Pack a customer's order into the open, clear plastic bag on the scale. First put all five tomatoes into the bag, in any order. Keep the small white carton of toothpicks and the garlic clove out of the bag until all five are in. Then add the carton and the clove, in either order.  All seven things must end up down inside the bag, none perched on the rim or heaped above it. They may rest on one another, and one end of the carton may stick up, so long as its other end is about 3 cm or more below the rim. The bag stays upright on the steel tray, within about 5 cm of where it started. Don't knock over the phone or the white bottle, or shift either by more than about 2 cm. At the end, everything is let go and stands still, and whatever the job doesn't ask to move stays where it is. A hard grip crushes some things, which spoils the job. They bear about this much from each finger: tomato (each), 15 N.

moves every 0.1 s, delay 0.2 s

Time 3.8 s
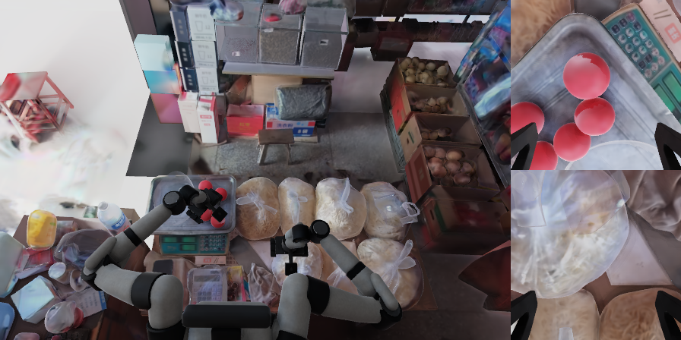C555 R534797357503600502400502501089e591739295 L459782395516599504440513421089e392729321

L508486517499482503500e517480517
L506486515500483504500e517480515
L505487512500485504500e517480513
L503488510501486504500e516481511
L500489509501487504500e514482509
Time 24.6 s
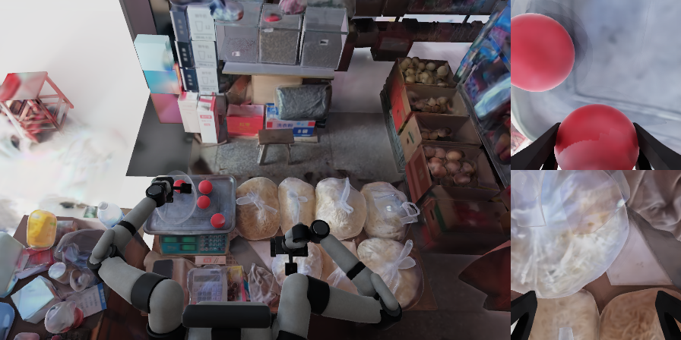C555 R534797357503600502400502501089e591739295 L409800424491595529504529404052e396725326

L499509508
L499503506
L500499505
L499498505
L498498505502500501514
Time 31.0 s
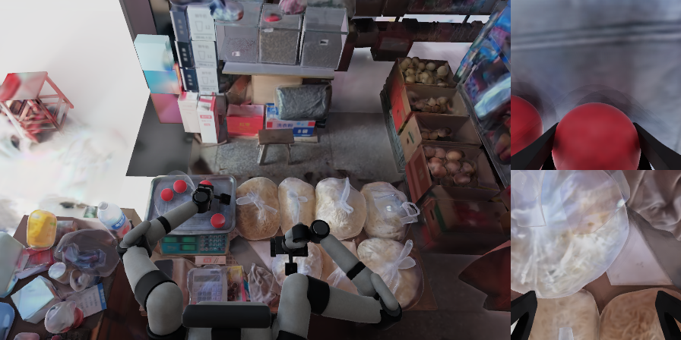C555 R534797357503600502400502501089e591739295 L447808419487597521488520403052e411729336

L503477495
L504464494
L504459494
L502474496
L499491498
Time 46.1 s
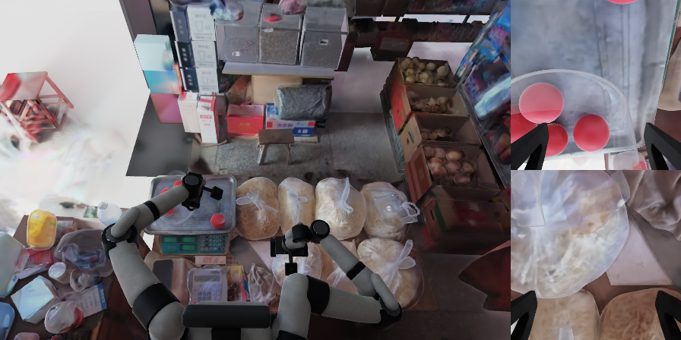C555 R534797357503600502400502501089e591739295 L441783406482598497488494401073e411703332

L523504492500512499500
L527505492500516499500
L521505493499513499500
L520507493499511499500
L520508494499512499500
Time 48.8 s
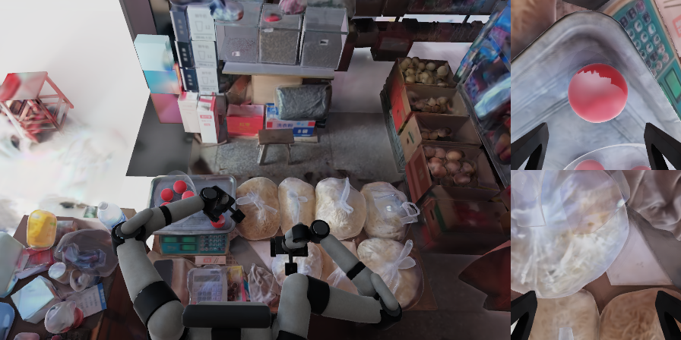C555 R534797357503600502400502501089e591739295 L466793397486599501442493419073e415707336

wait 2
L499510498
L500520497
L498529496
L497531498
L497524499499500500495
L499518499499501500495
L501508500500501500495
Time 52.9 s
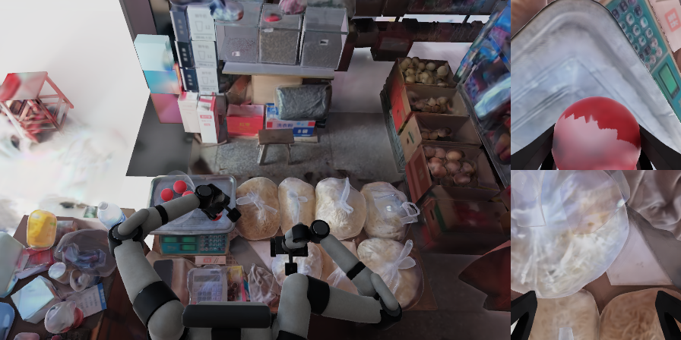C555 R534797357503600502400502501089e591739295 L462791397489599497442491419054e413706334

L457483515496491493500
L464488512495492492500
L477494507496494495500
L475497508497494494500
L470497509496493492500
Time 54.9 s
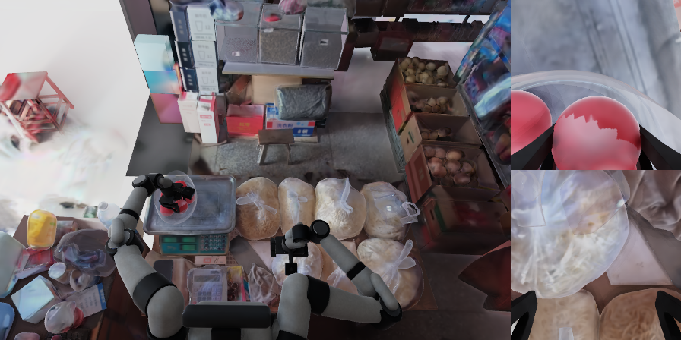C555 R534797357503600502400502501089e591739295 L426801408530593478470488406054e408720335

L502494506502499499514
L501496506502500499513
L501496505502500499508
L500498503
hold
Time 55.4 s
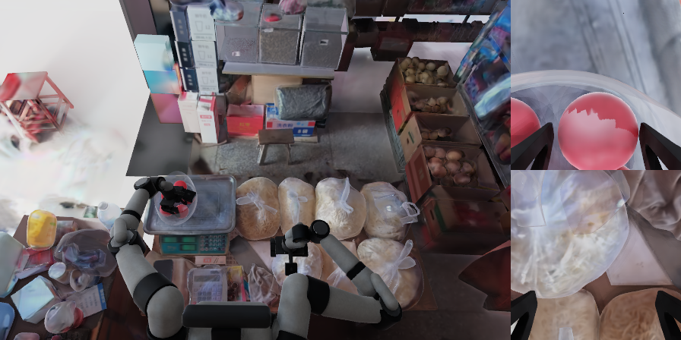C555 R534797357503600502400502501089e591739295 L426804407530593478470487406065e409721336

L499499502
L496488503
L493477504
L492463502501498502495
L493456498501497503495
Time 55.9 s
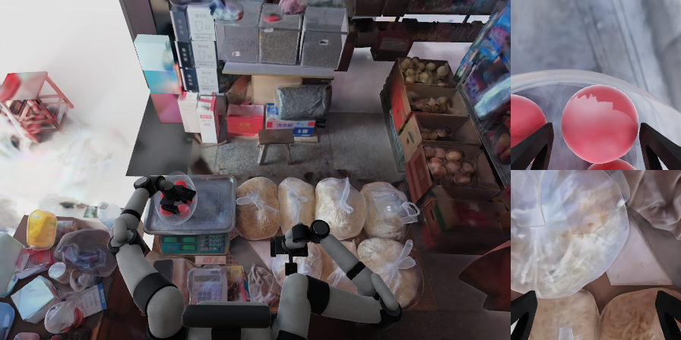C555 R534797357503600502400502501089e591739295 L426801408530593479470488405065e408719335

L499461489502497504495
L504471482502496505495
L510483476502495506495
L514490472503495506495
L515492475503496505495
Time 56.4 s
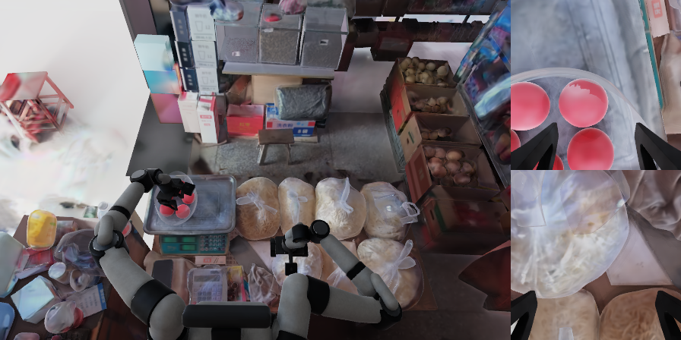C555 R534797357503600502400502501089e591739295 L427785404525595483475489404057e403706328

L515496475503495505495
L516502474503494506495
L520506470503495505495
L514503480502497503495
L513505481502497503495
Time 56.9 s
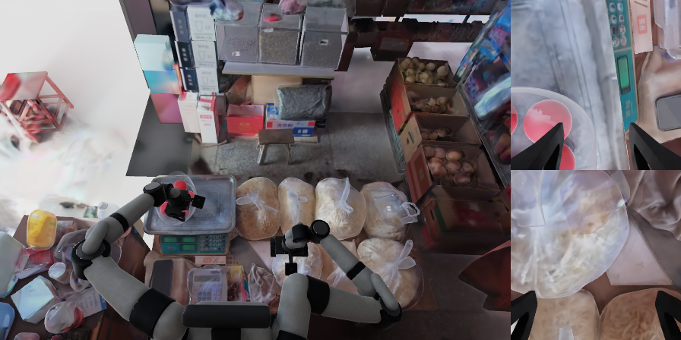C555 R534797357503600502400502501089e591739295 L435784390516598490484492402048e399696318

L513511479503495505495
L521516470501496505495
L517511479500498503495
L515512483501498503495
L515518481502496504495
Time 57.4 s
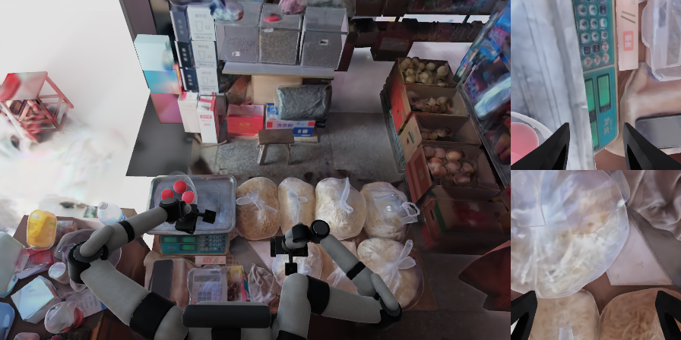C555 R534797357503600502400502501089e591739295 L443789379510599494491495401039e399694316

L520526472501497504495
L517520479500499502495
L512524482499499502495
L511529485500497502495
L513534480499498502495
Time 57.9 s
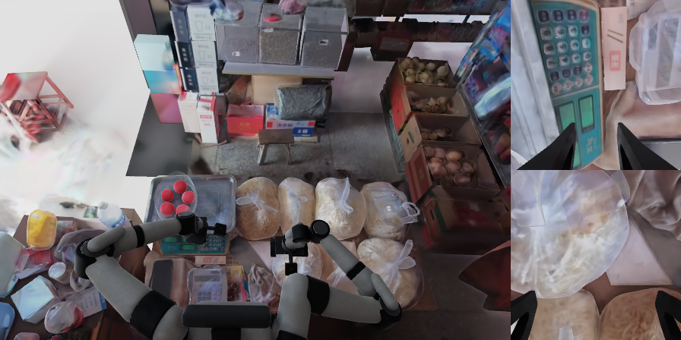C555 R534797357503600502400502501089e591739295 L450797371504600500496500400030e401697319

L512528480498499501495
L508523487499500500495
L504521493499499500495
L502521493498499500495
L501518495499499501495
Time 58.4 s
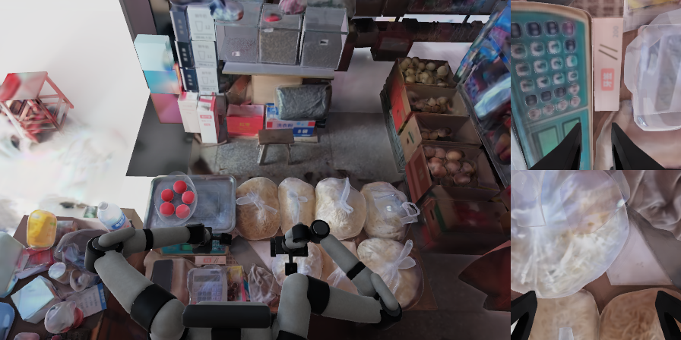C555 R534797357503600502400502501089e591739295 L454808366502600501499501400022e402705324

L501514496499500501495
L501512495499500500495
L500510496499500500495
L499509496499500500495
L500509497499500500495
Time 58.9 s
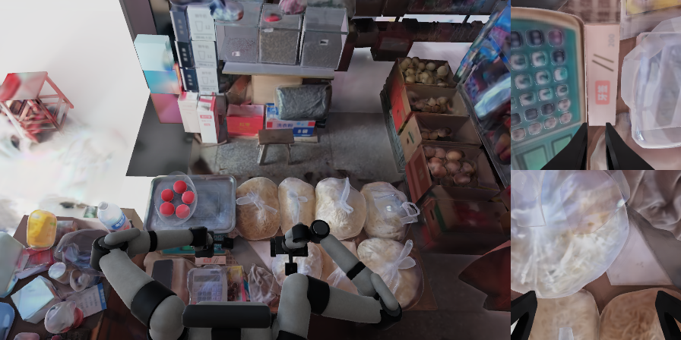C555 R534797357503600502400502501089e591739295 L455814364501600500500500400013e403709327

L500509497500500501495
L500509497500500501495
L500507497
L499506497
L498504498
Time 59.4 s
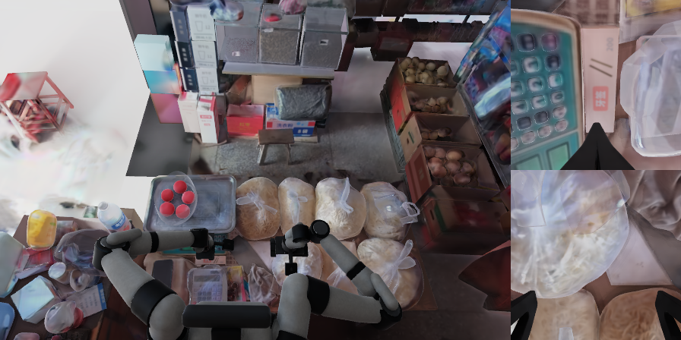C555 R534797357503600502400502501089e591739295 L455817364501600500500500400000e403711327

L499504498
L498503498
L498503498
L499502499
hold
hold
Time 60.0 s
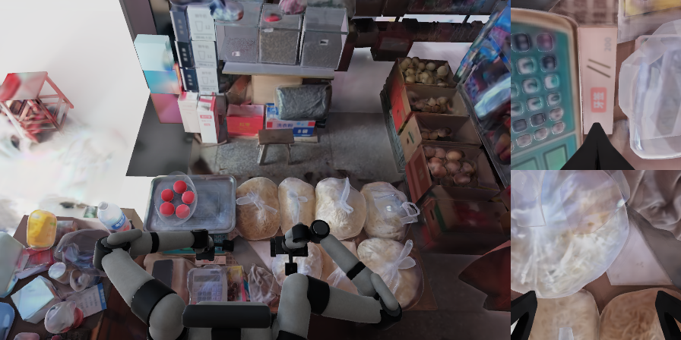C555 R534797357503600502400502501089e591739295 L455818363501600500500500400000e404712328

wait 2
L495514504
L490528507500498500500
L493522503
L499516499
L500514503
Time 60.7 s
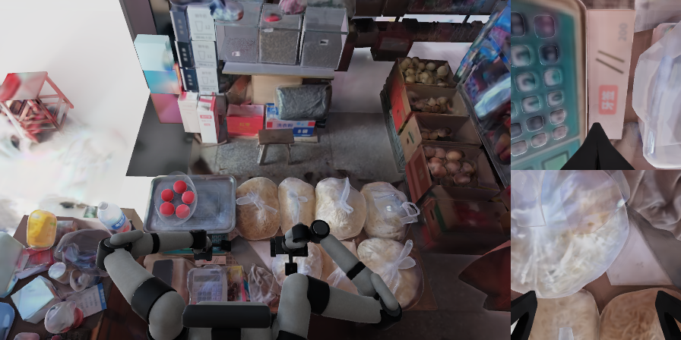C555 R534797357503600502400502501089e591739295 L451825365499600500502500400000e404716328

L499515502
L500512500
L503508500
L503507501
L502505497
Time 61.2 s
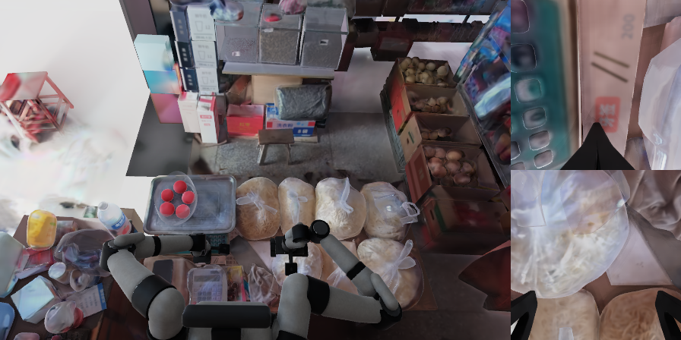C555 R534797357503600502400502501089e591739295 L450831365499600499502499400000e404720329

L503504492
L503504488
L503503486
L502503483
L503504480
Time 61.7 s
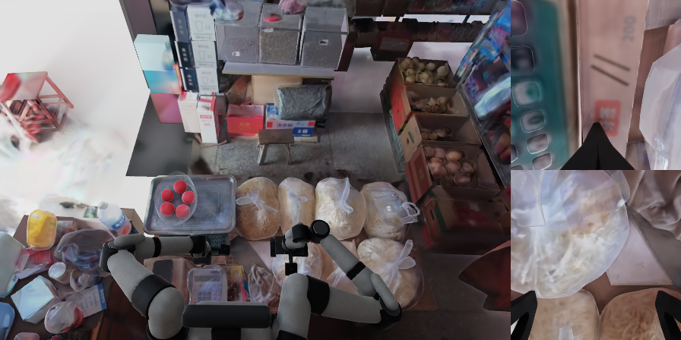C555 R534797357503600502400502501089e591739295 L450832365499600502502502400000e404721329

L503504479497500499500
L502504478497500499500
L501502481496500499500
L500501486496499499500
L500496492497499499540
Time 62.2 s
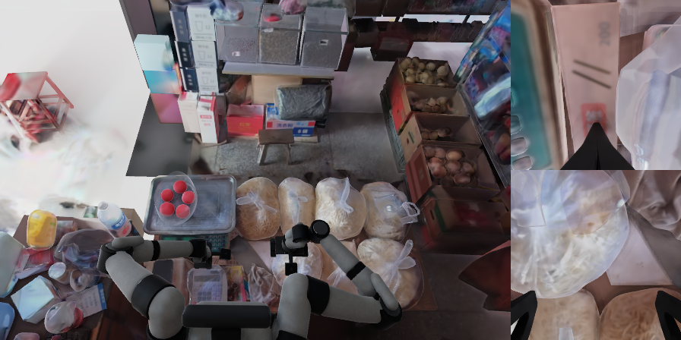C555 R534797357503600502400502501089e591739295 L451832360500600504500504400000e403721328

L500492496497499499540
L499490500498499500536
L499488506499500500516
L500491504499500500505
L501494503
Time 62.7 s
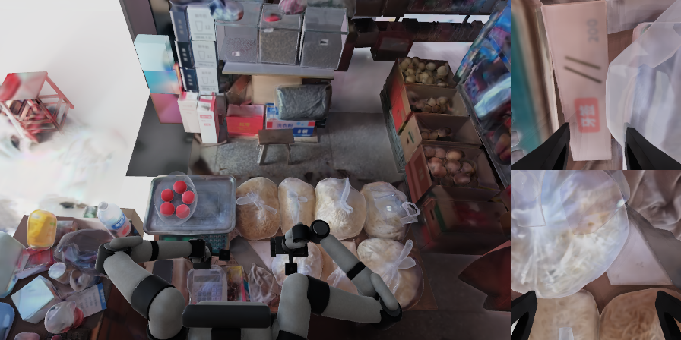C555 R534797357503600502400502501089e591739295 L451830359500600502501502400042e402720327

L501496501
L501497500
L501497500
L501497499
L502497499
L501498499
hold
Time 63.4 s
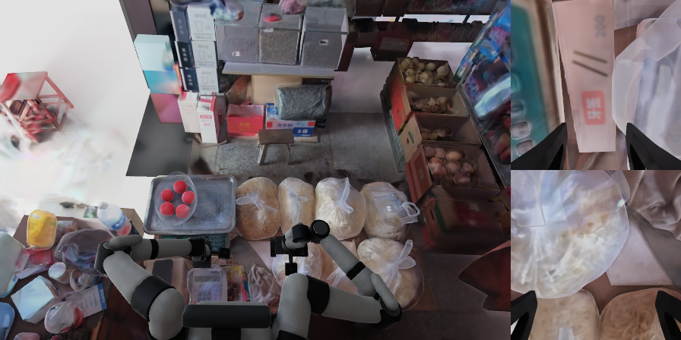C555 R534797357503600502400502501089e591739295 L451828360500600502500502400044e402718327

hold
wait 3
L500502501500498499500
L499505503500496500500
L499507504500497500500
L498511500
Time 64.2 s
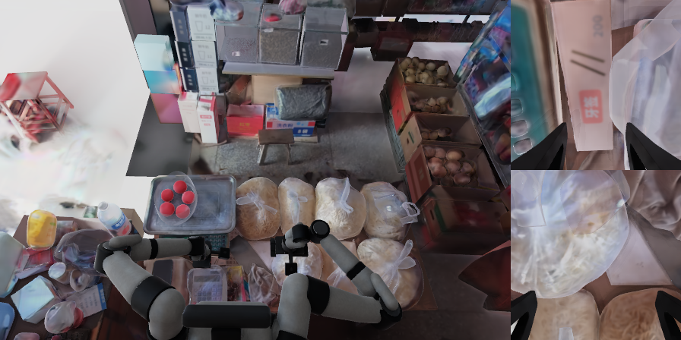C555 R534797357503600502400502501089e591739295 L451828360500600500502500400044e402718327

L500511500
L502510501
L502507502
L502506502
L501507503
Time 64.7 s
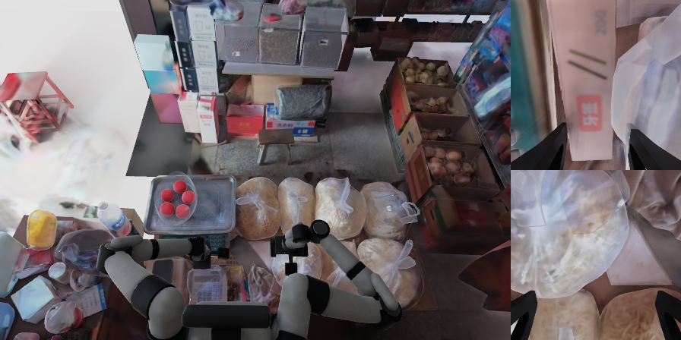C555 R534797357503600502400502501089e591739295 L450831359500600498505498400044e402721327

L501508503
L501509501
L502509499
L501507502
L501505503
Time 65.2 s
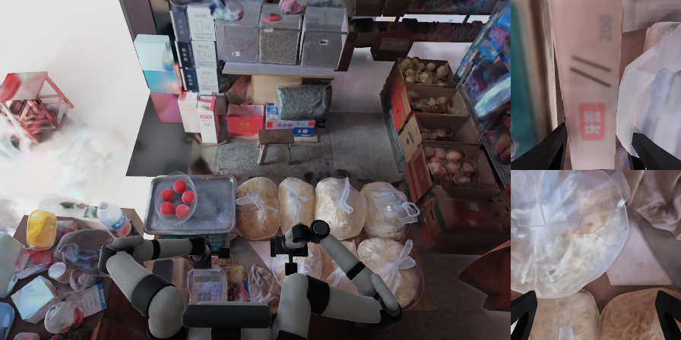C555 R534797357503600502400502501089e591739295 L451833360500600498505498400044e403722328

L501503503
L501502502
L501502502
L500502503
L500502501
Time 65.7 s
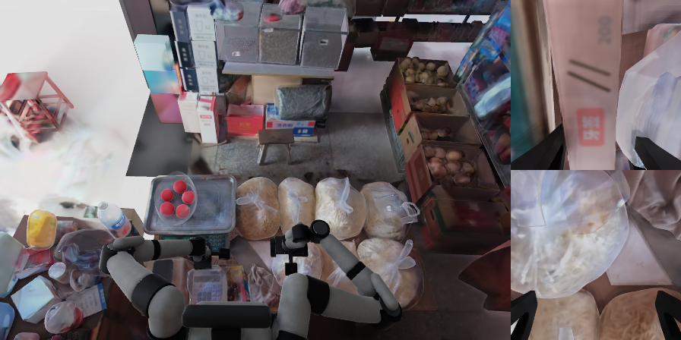C555 R534797357503600502400502501089e591739295 L451834360500600498505498400044e403723328

hold
hold
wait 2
L500500500500500500495
L501500500500500500495
L501500500500500500492
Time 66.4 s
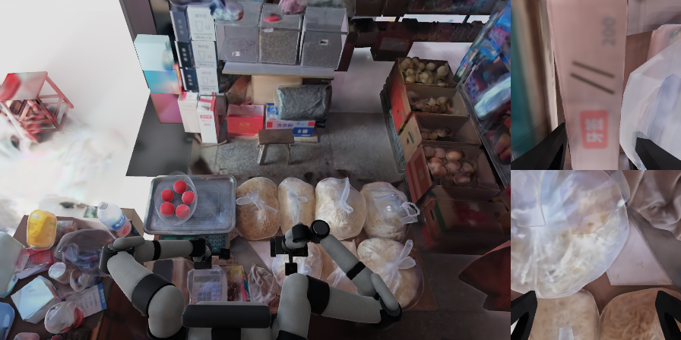C555 R534797357503600502400502501089e591739295 L451835360500600500505500400044e403724328

L500500500500500500492
L499500500500499500492
L499500500500499500492
L499501499500500500492
L500501499500500500492
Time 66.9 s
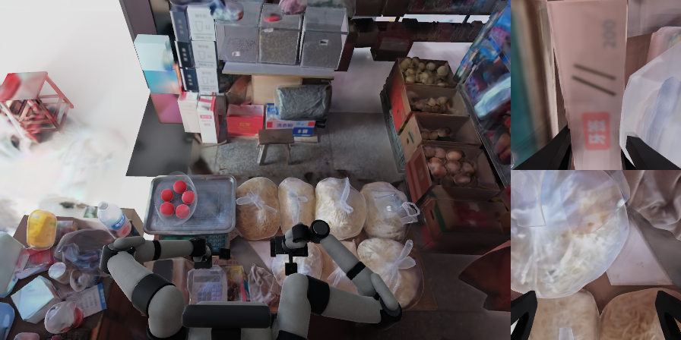C555 R534797357503600502400502501089e591739295 L451835360501600500504500400034e403724328

L500500500500500500495
L500500500500500500506
L500488499
L500476499
L500461500
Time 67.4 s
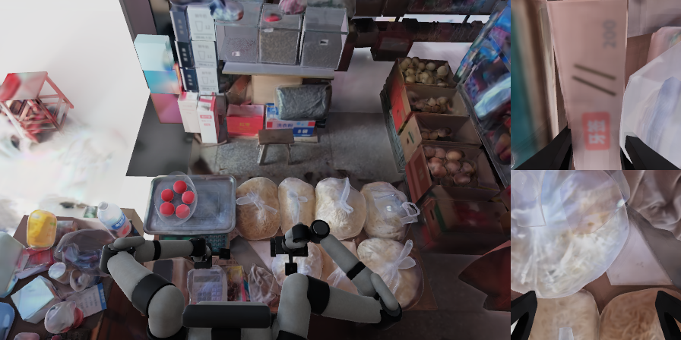C555 R534797357503600502400502501089e591739295 L451835360501600500504500400034e403723328

L498454501
L497446499
L497440500
L495436505
L493437508
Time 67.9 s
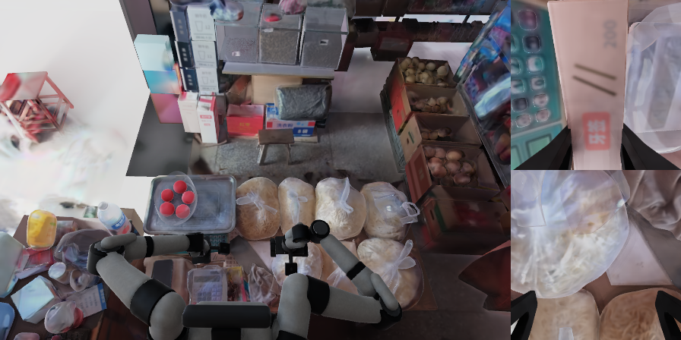C555 R534797357503600502400502501089e591739295 L452815360501600501504501400034e400710323

L489438513
L488439519
L492461514
L498484506
L500498499
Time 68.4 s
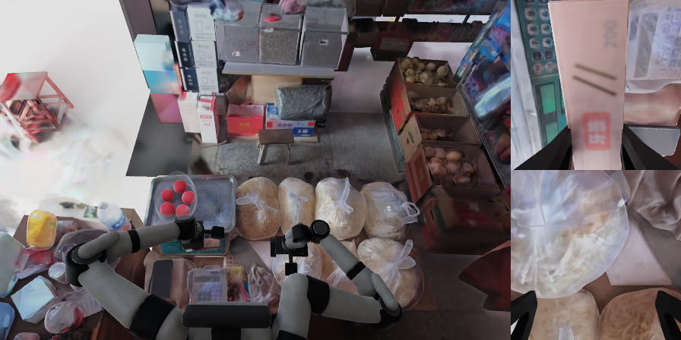C555 R534797357503600502400502501089e591739295 L447788365500600500505500400034e398692313

L501500497
L501500497
L501500497
L501500498
hold
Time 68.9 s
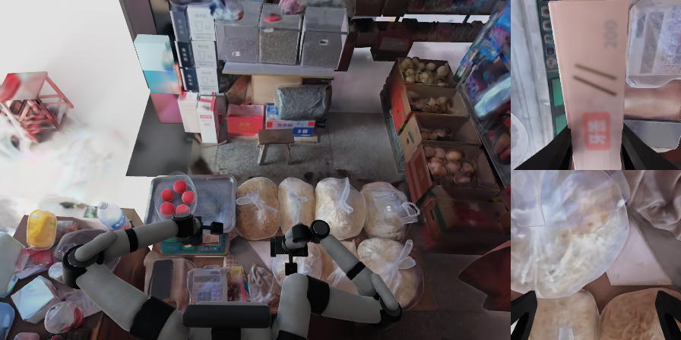C555 R534797357503600502400502501089e591739295 L447785366500600501505501400034e398690312

hold
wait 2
L494495510501502500500
L488491520501505500500
L482486530502506501500
L481485533503506500500
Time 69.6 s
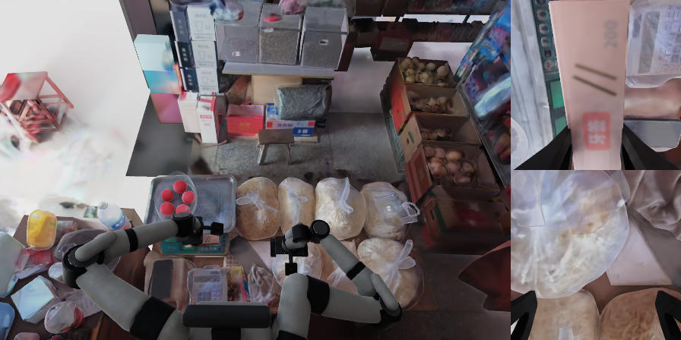C555 R534797357503600502400502501089e591739295 L447785367501600500501500400034e399690312

L483487530502506500500
L483486531502506500500
L482487532503506500500
L483487534503507500500
L489492523501505500500
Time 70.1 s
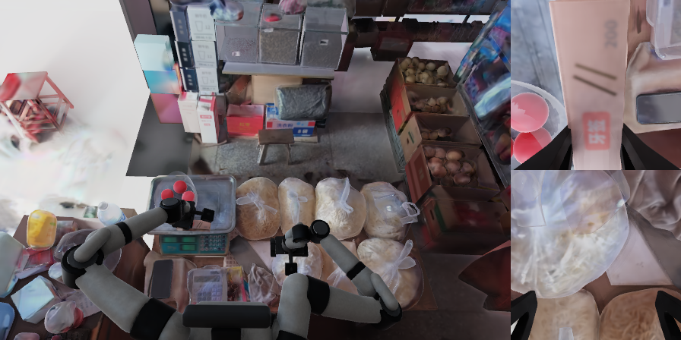C555 R534797357503600502400502501089e591739295 L438779382500600502489502401034e399689312

L489495522501504499500
L487495527501506499500
L482493534502507500500
L488496523501504500500
L490500522501504499500
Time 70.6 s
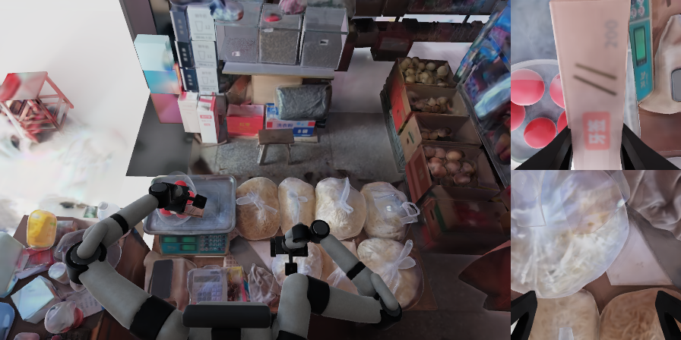C555 R534797357503600502400502501089e591739295 L431775396501600505478505403034e400690315

L488501527501507499500
L483500534501507500500
L488501522500504500500
L492507522500504499500
L491510527501506499500
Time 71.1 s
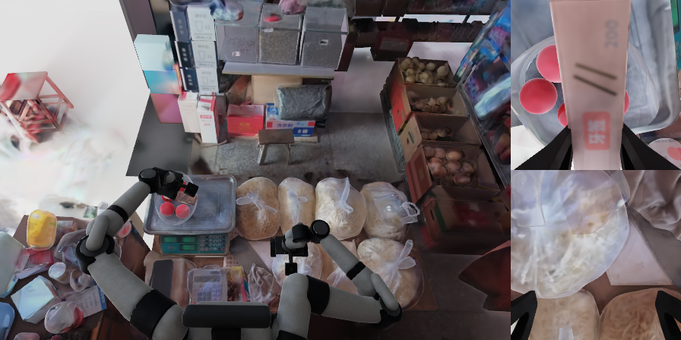C555 R534797357503600502400502501089e591739295 L423773410501600507469507405034e402695322

L487513533501506499500
L492512519500504499500
L496518517500503499500
L495522522501504500500
L495526523
